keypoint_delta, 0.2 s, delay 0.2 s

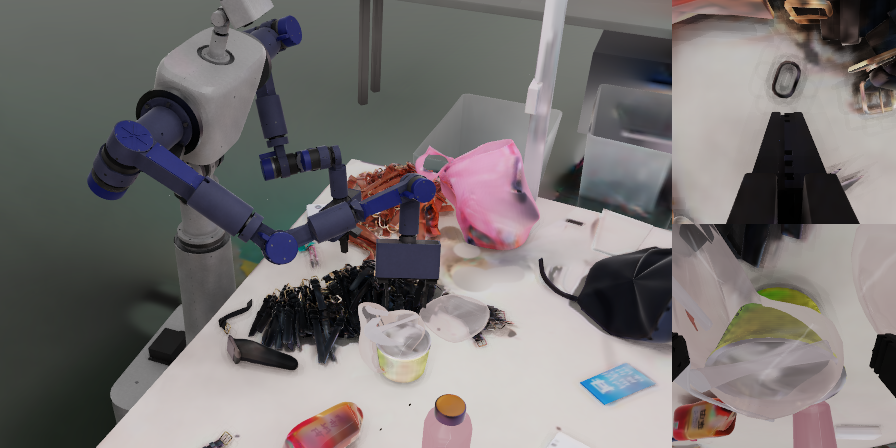R 167 1174 1387, -2 93 -38, 100 1 -4, 82. L 23 1238 1691, 8 99 -8, -55 -2 -84, 0. Camera 1301, 0 56 83, 100 0 0

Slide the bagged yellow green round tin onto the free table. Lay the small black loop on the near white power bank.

R496540495506500499497500503 L513507491489501510484501512
